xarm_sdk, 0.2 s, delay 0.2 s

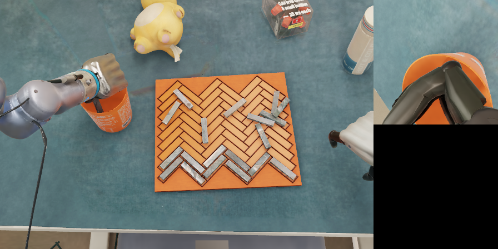R 302 -259 86, -22 27 -94, 77 64 0, 73, tips -38 85 123, -51 144 130, -52 80 88, -62 79 67, -76 79 55. L 435 273 86, -17 43 -89, 63 -64 -43, 11, tips 15 98 105, 39 116 131, 41 76 89, 54 80 72, 68 78 57. Camera -3 -3 862, 44 8 -90, 5 -100 -6
right.set_servo_cartesian([302.3, -259.5, 86.4, 179.9, -20.4, 130.0])
right.set_gripper_position(600)
right.move_thumb(-38.4, 84.6, 122.6)
right.move_index(-50.9, 144.0, 130.4)
right.move_middle(-51.9, 79.7, 88.1)
right.move_ring(-62.2, 79.0, 67.5)
right.move_little(-76.4, 79.4, 55.1)
left.set_servo_cartesian([435.1, 273.1, 86.1, -154.1, -9.2, 40.3])
left.set_gripper_position(94)
left.move_thumb(14.9, 97.9, 105.1)
left.move_index(38.5, 116.3, 130.9)
left.move_middle(41.4, 76.3, 89.0)
left.move_ring(54.4, 79.9, 72.3)
left.move_little(68.3, 78.0, 56.8)

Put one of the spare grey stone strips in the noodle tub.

right.set_servo_cartesian([302.2, -259.4, 86.4, 179.8, -20.5, 130.0])
right.set_gripper_position(625)
right.move_thumb(-38.2, 85.3, 122.1)
right.move_index(-51.0, 143.4, 130.4)
left.set_servo_cartesian([435.3, 273.2, 86.1, -154.1, -9.3, 40.2])
left.set_gripper_position(182)
left.move_thumb(15.7, 97.2, 107.2)
left.move_index(38.7, 117.8, 131.4)
